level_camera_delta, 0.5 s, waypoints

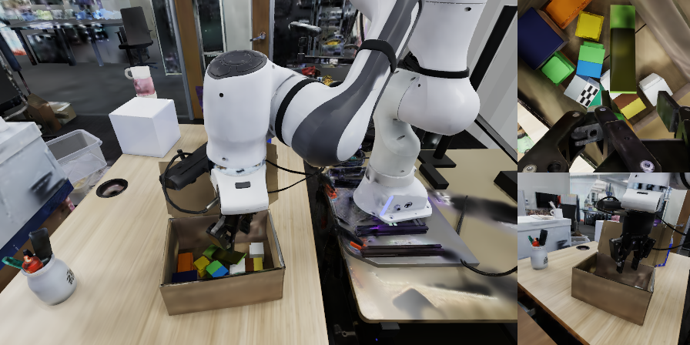R -43 420 336, -5 100 6, 54 -2 84, 48. Camera 537, 0 60 80, 100 0 0

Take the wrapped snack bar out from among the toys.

R494572503499502502501
